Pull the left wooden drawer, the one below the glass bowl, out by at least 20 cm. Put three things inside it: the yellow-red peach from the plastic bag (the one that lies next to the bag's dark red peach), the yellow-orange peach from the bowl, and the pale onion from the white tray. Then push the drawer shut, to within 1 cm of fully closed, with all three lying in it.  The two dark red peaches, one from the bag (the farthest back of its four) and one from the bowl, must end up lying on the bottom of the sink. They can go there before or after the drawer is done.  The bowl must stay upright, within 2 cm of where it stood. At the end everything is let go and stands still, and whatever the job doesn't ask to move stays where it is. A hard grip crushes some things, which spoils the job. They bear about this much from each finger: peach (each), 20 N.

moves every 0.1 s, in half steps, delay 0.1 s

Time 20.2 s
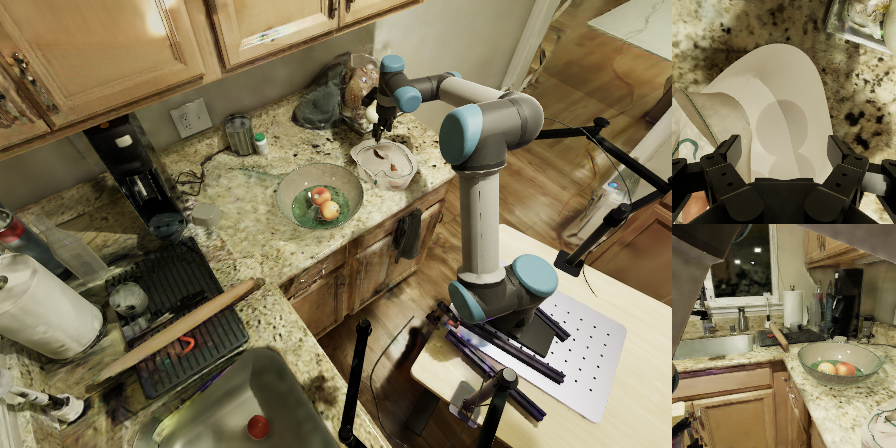C553 R545733522500600500556500583077

R498504500
hold
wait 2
R501522494500508500500
R503544490500516500500
R505562490500516500500
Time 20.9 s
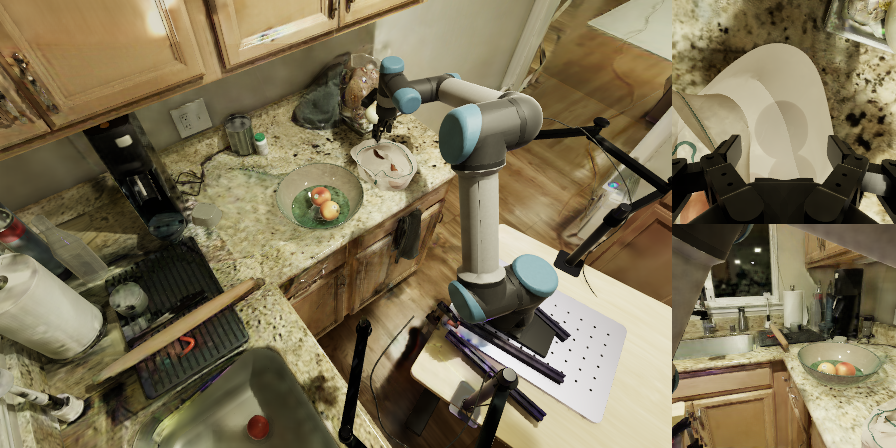C553 R545736521500600500559500581077

R503566494498510500500
R502558496
R502550498
R502538498
R502536498
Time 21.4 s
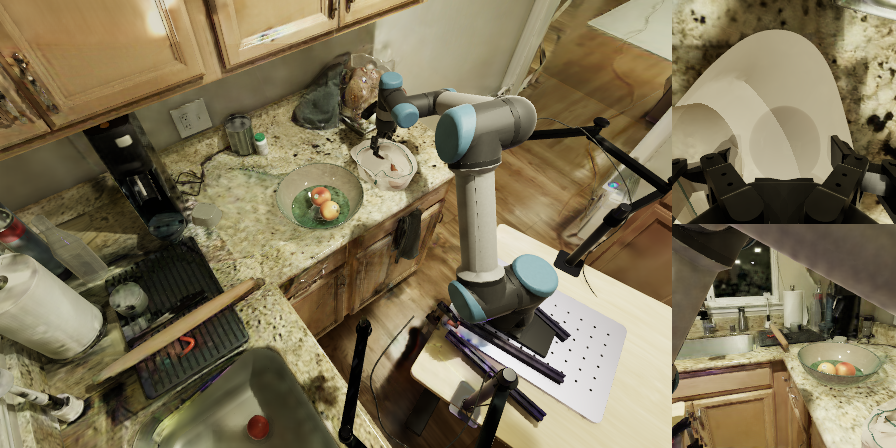C553 R545748520500600499563500578077

R502522498500500500491
R502512500500500500491
R502502500500500500492
hold
hold
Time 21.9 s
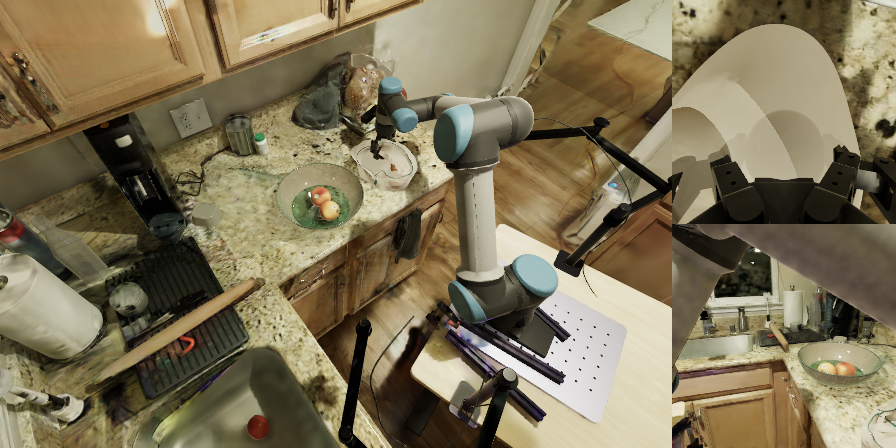C553 R545751520500600499563500578068

hold
hold
hold
hold
hold
R500500500500500500491
R500500500500500500491
R500500500500500500492
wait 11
R500482500
R500464500
